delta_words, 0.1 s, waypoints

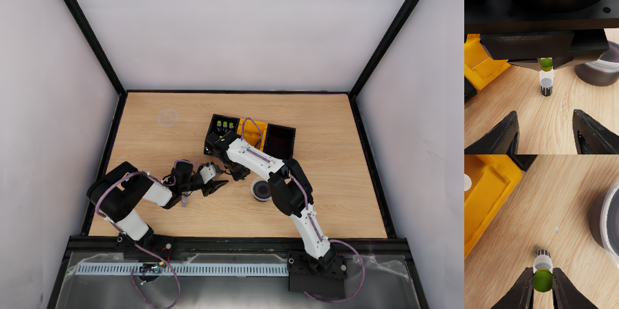R 47 903 431, 31 94 13, 42 -1 -91, 15. L -31 893 403, 87 36 33, 36 1 -93, 39. Camera 968, 0 87 49, 100 0 0

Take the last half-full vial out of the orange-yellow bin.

R up 2 away 2 tipaway 0 close 15 L up 1 tipaway 0 open 1
